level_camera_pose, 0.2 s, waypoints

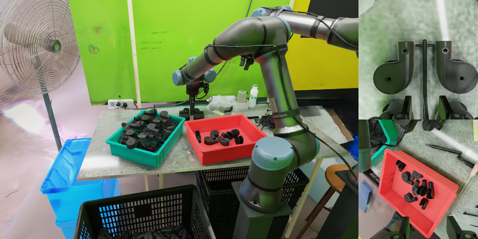R 346 315 1125, -34 81 -48, 65 57 50, 48. L 82 604 1170, 0 100 0, -2 0 -100, 36. Camera 644, 0 50 87, 100 -1 0
R587579531466581452565557550048 L520651543500600500498500400036

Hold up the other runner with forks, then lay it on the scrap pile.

L520651543500600500498500400032
